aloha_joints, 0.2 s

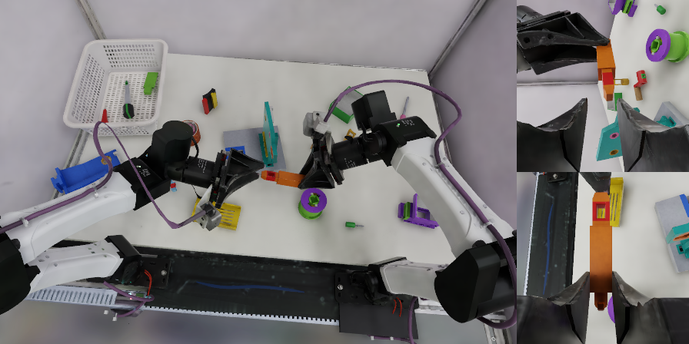R joints 19 76 65 -59 -59 -52, 194 -97 205, -12 87 -48, 97 1 -22, 22. L joints -38 64 37 2 54 97, 192 7 223, -7 -97 -22, -21 23 -95, 31. Camera -122 -14 829, 46 2 -89, 7 -100 1
[-0.666, 1.121, 0.641, 0.038, 0.943, 1.698, 0.36, 0.340, 1.329, 1.131, -1.023, -1.037, -0.915, 0.26]

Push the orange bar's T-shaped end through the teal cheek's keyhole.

[-0.726, 1.179, 0.602, 0.212, 0.854, 1.611, 0.37, 0.340, 1.329, 1.131, -1.023, -1.037, -0.915, 0.00]
